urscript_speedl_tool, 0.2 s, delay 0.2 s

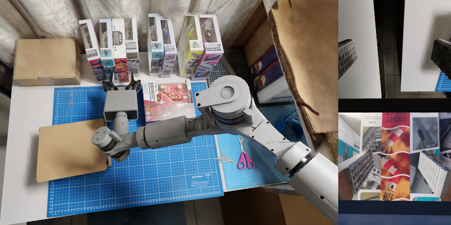R -82 683 342, -8 47 88, -100 0 -10, 57. L -489 617 84, 1 100 -1, 99 -1 13, 81. Camera 775, 12 95 29, 99 -13 0

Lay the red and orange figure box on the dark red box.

speedl(in_tool([-0.028, 0.005, 0.043, -0.01, 0.00, 0.00]), a=5) # right
rq_move(72) # right
speedl(in_tool([0.000, 0.000, 0.000, 0.00, 0.00, 0.00]), a=5) # left
rq_move(0) # left
